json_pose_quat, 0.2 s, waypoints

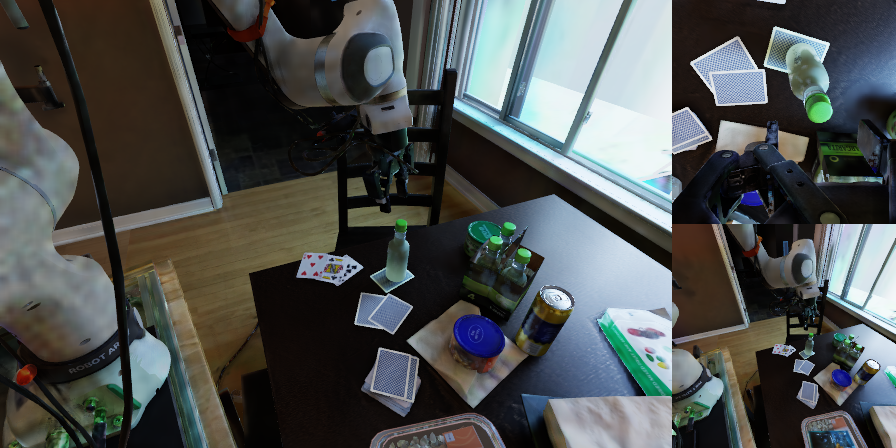R 544 6 221, 9 -18 -98, 95 32 3, 60. Camera 155 -425 624, 39 67 -63, 85 -53 -3
{"arm": {"position": [0.544, 0.006, 0.221], "rotation": [0.087, 0.579, 0.809, -0.046], "gripper": 0.060}}

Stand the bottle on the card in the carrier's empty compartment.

{"arm": {"position": [0.558, -0.003, 0.207], "rotation": [0.082, 0.603, 0.791, -0.062]}}
